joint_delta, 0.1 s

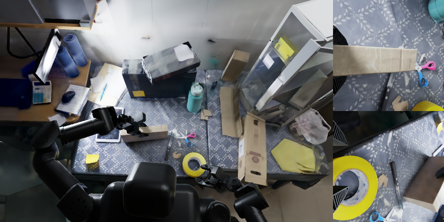R joints 77 -42 -44 -149 -22 17 45, 203 -235 105, 35 66 -66, 88 -47 0, 63. L joints -95 53 -107 -112 60 36 -27, 436 77 100, 8 -57 -82, -99 -14 0, 37. Camera -17 -41 1227, 47 0 -88, 3 -100 2

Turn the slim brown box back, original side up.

R500500500500500500500501 L507497497506495492503463
